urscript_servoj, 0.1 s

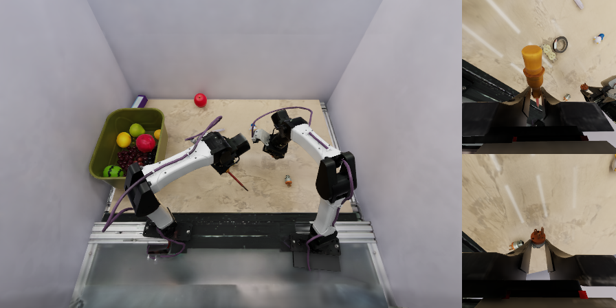R joints 24 111 92 -58 -10 -55, 367 -140 103, 12 24 -96, 98 -17 8, 32. L joints -51 90 85 -78 -28 -103, 234 95 192, 42 20 -88, 76 -62 22, 18. Camera -163 31 953, 51 4 -86, 9 -100 1
servoj([0.4227, 1.9411, 1.6038, -1.0087, -0.1685, -0.9648]) # right
rq_move(161) # right
servoj([-0.8846, 1.5720, 1.4903, -1.3551, -0.4851, -1.7934]) # left
rq_move(200) # left

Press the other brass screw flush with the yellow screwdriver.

servoj([0.4517, 2.0233, 1.6505, -1.0415, 0.0106, -0.8985]) # right
rq_move(255) # right
servoj([-0.8606, 1.6054, 1.4230, -1.2692, -0.3461, -1.8520]) # left
rq_move(255) # left
